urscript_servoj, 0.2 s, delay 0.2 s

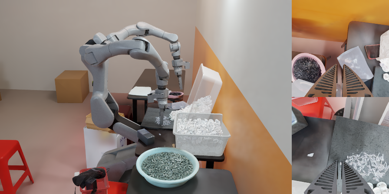R joints 28 -27 -136 -105 -8 25 49, 422 -96 28, 1 -3 -100, -14 99 -3, 11. L joints -41 52 146 -75 -144 58 20, 557 384 125, 17 -6 -98, 9 -99 8, 17. Camera 492 -1764 819, -10 93 -34, 99 10 0
servoj([0.4966, -0.4638, -2.3762, -1.8375, -0.1378, 0.4299, 0.8531]) # right
rq_move(231) # right
servoj([-0.7088, 0.9102, 2.5535, -1.3085, -2.5169, 1.0201, 0.3506]) # left
rq_move(219) # left

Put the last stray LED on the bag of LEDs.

servoj([0.4831, -0.4552, -2.3769, -1.8372, -0.1332, 0.4069, 0.8560]) # right
rq_move(233) # right
rq_move(217) # left
